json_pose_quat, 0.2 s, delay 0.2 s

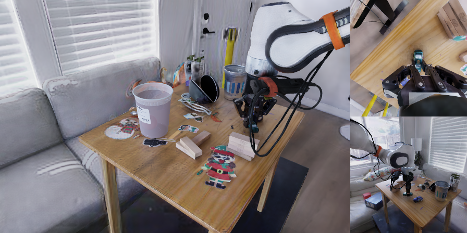R 491 -67 26, -1 1 -100, 70 71 0, 26. Camera 332 591 434, 48 -70 -52, -82 -57 1
{"arm": {"position": [0.491, -0.067, 0.026], "rotation": [0.005, -0.381, -0.925, -0.001], "gripper": 0.026}}

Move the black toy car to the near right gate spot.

{"arm": {"position": [0.477, -0.125, 0.101], "rotation": [0.003, -0.306, -0.952, -0.002], "gripper": 0.000}}
